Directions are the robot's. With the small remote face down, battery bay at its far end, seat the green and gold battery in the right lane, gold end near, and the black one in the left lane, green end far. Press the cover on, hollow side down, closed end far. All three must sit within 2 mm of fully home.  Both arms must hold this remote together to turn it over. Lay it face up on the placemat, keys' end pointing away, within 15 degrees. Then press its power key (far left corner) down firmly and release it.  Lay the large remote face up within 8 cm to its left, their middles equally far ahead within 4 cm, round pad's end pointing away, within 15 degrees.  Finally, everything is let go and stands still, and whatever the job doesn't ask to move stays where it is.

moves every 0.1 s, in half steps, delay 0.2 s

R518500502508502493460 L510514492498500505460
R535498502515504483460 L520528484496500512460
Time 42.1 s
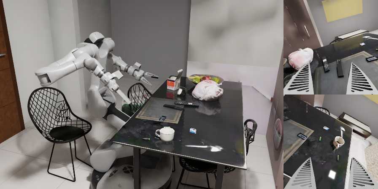C520 R477651631570566473499464407119e352613619 L525652748586534463453527416119e415595853

R574496504533506470460 L544558468495500519460
R605494507550508462460e482568560 L566578453494502524480
R625494503556506468460e523536508 L584584446493502522488
R630504504557502480479 L593584445493500520500
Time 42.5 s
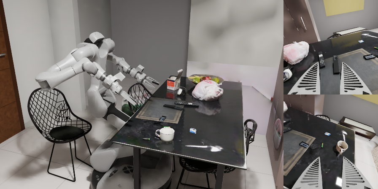C520 R487651633578560482493480402055e351622625 L529663743581544462450517415061e422604851

R634506498547494495495 L594582449494500517500
R633504496539488506500 L592576454494500517500
R610500490524488512500 L569552467495500510500
R588490479509490514500 L548530479498500505500
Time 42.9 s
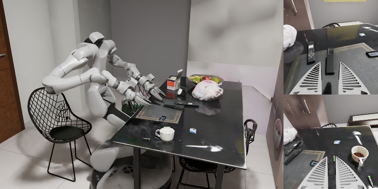C520 R511656638582556507494521402022e362623620 L543685733572556458448504415054e442620844

R564490484503492514500e593436445 L522514490
R558478471497496510500e591494474 L509502496
R558474490500494511500
R564474493501492513500 L497504499
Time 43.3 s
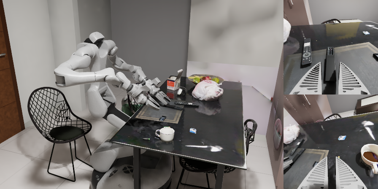C520 R524663638573566519497531405022e383610606 L551690729569558458448500415054e450626839

R571484496499492524500e675538514 L497504499
R572496504496494534500e701510526 L497504499
R571504511488496541500
R566512505479500547500
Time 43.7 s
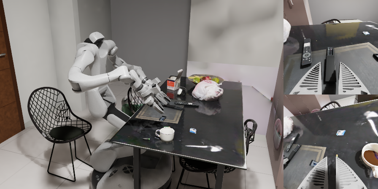C520 R531669637557579522494531405022e408616607 L551691729569558458448500415054e450626839

R555514503474504544500
R545512504473508540500e644382558
R537506496473510530500
R537500490473510523500e600416577
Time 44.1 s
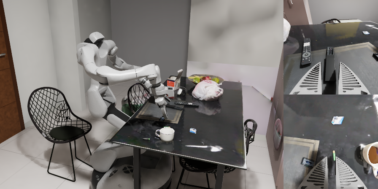C520 R536680639524597510485514402022e443608617 L551691729569559458448500415054e450626839

R531504497483498511500
R526510505496486500500
R504530505500482500500
R497540508503484501500e505498507
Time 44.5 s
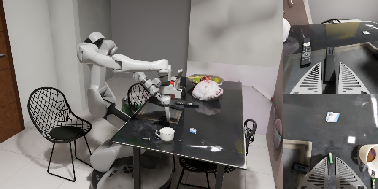C520 R541684637510599495482497402022e460595628 L551691729569559458447500415054e450626839

R497538508503484501500e503494501
R506522498499486498500
R503510501499492498500
R497506503
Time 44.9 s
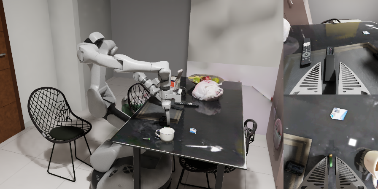C520 R541691638510599497492498400022e461596630 L551691729569559457447500415054e450626839

R496504501
R498504501
R498504501
R498504501
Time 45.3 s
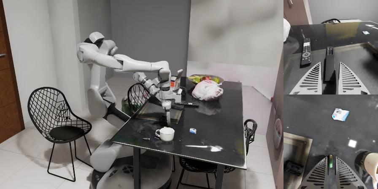C520 R542692638511599497496498400022e461596630 L551691729569559457447500415054e450626839

hold
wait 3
R498516501 L500514500
R499530503501502502500 L502530499499498498500
R500532504 L507522502
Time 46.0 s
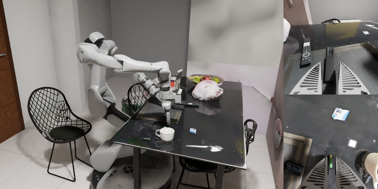C520 R541693638511599497496498400022e461596630 L550692729569559457447500415054e450626839

R501524502 L507512502
R500516500e501490497 L507508502
R499512498e500486494 L507506502
R500500500 L500500500500500500500
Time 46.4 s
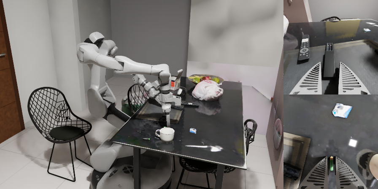C520 R541698639510599498495498400022e461598632 L550697729569559458448500415054e450628838

R500500500 L500500500
hold
R504496499
R504496499
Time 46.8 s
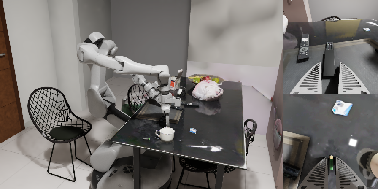C520 R540699639510599498495498400022e461599631 L550698729569559458448500415054e450628838

R504496499
R503498501
hold
hold
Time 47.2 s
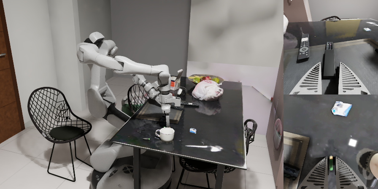C520 R541699638510599497495498400022e461598631 L550698729569559458448500415054e450628838

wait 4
R503500501 L505498502499498498500
R503500503 L508496503
R503500503 L507496502
L507496502
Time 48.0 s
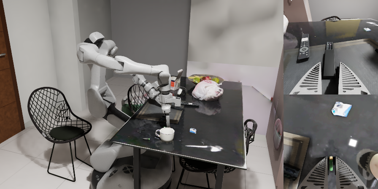C520 R541699638510599498495498400022e461598631 L550698729569559458448500415054e449628838

R500500500498500501487 L504496500499498498473
R500500500498500501487 L503498501499498498473
R500500500500500500495 L502496499499498498489
L502498499500498500494
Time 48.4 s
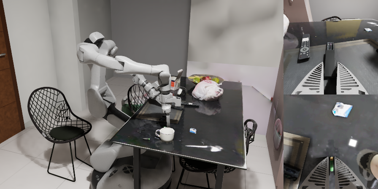C520 R541699639510599497495498400012e461598632 L551698729570558458449500414037e449628838

L502498499500500500494
L499498498500500500493
hold
L500500500500500500504
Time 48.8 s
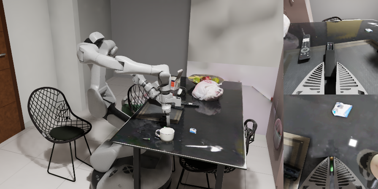C520 R541699639510599497495498400009e461598632 L551697729570558459449500414035e449629837

hold
L500500500500500500490
hold
L500500500500500500504
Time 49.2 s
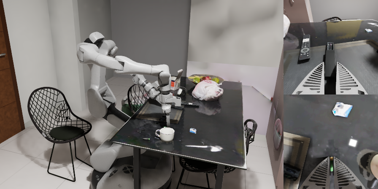C520 R541699639510599498495498400009e461598632 L551697729570558459449500414035e449629838

R499484503500498500500 L487490499500508500500
R498468507500496500500 L473478496500516500500
R490452542500464494500 L426480486500532500500
R482444576501432487500 L389486478500546500500
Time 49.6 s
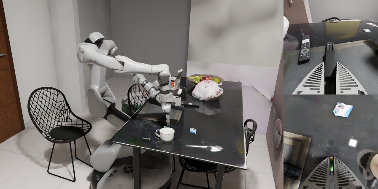C520 R541697639510599497496498400009e461597631 L550695729569558456446500416035e449625839

R474448600506416487500e465454443 L361506478503554501500
R470460601508414488500e469450454 L350520478503556503500
R472464611510408488500 L376530483501546504500
R470468623514402486500 L408536490501536504500
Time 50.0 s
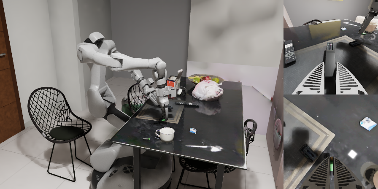C520 R538690651516599503534497406009e457592624 L534691725556557439426501433035e446611847

R465472631517396487500 L458526497501518502500
R465474631518394491500 L489514500500506500500
R471480625519398493500 L499504498
R473488620519402495500
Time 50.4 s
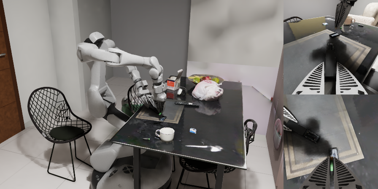C520 R530686676514596525589499455009e453584618 L515697723537559428411500454035e446603850

R471504610517408500500e546548559
R468520602517410504500e560568588
R476528578513438506500
R487530550508462503500
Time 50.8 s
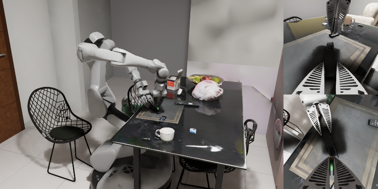C520 R525684697493592539598498522009e459587625 L515698723537558428411500454035e446603850

R495518526504484500500
R497506514
R502498506
R503498503
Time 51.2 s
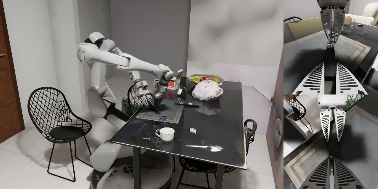C520 R522689705482590539589499545009e465595636 L515698723537558428411500454035e446603850

R503498503
R503498503
R503498503
hold
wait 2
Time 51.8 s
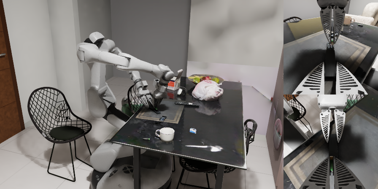C520 R522688705482590540589498545009e465595636 L515698723537558428411500454035e446603850

R504514499
R506526498500498500500
R502526499
R496520501e505494507
R497512497e505484502
R508496493
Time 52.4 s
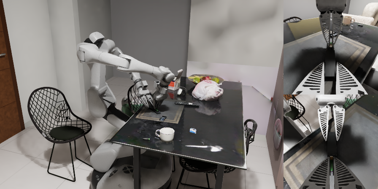C520 R523693705482590540589498545009e465597638 L515698723537558428411500455035e446603850

R506496493
R500498496
R499500496498500501506
R499500496498500501506
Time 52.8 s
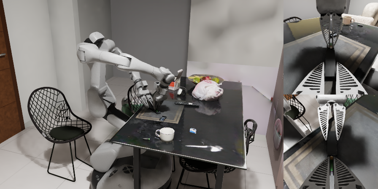C520 R523693705482590540589498545009e466596639 L514698722537558427411500455035e446603850

R499500496
hold
hold
hold
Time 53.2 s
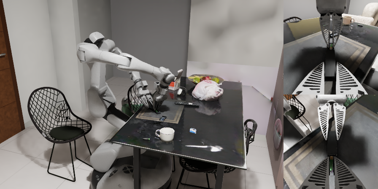C520 R523693705482590540589498545013e466595639 L514698722537558428411500455035e446603850

R499490498
R499482498
R500476500
R500476500
R500482504493500494513e503452492
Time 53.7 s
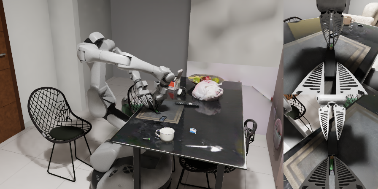C520 R523691704482590539589498545013e466593638 L515698722537558428411500455035e446603850

R500490506485500489513e507434495
R502490510469498482507
R498492516457498478500
R495494515451498474500
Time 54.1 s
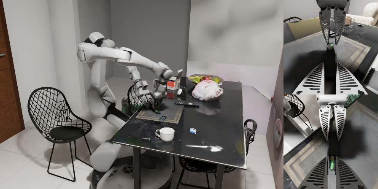C520 R523690705486594532589498545024e467585638 L515698722537558428411500455035e446603850

R495496515451498474500
R497496510462498480500
R497498510473496487500
R501498508488498492500
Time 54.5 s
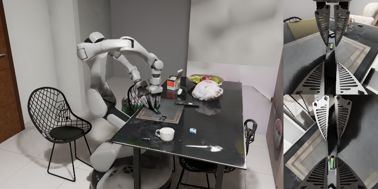C520 R521689707501600501589498545025e471571649 L515698722537558428411500455035e446603850

R498498507
R500498504
R502498506
R502498506
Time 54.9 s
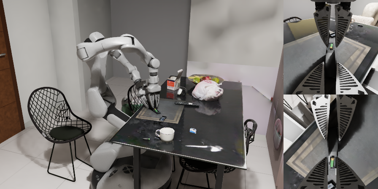C520 R521689708506600493589498546025e472568655 L515698722537558428411500455035e446603850

R502498506
R502498506
R500498504
hold
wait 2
